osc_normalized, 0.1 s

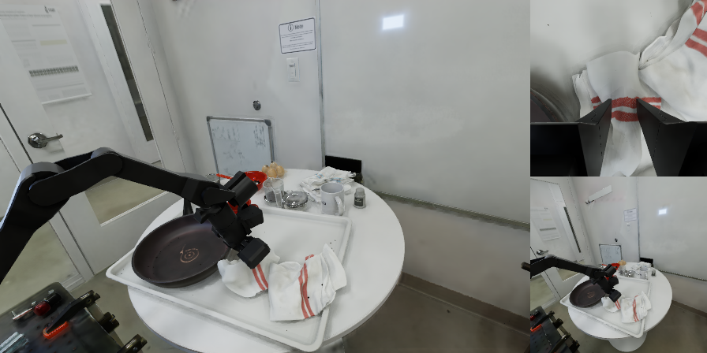R 502 -137 80, 31 -10 -95, -30 -95 0, 27. Camera 134 -527 554, 70 57 -43, 57 -81 -14

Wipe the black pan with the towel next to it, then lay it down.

[0.004, 0.001, 0.009, 0.000, -0.006, 0.000, 1.00]
